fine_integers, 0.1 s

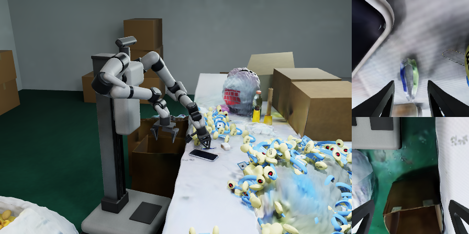R 293 -169 135, -3 2 -100, 100 2 -3, 89. L 462 72 19, 29 17 -94, -49 87 1, 40. Camera 881 -1586 820, -33 88 -34, 94 35 0
29253,-16896,13479,-21756,-22194,101,8925,46207,7161,1899,-7042,27172,1397,3958

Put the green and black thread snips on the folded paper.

29253,-16896,13479,-21756,-22194,101,8925,46304,7235,1830,-7114,27136,1393,3468
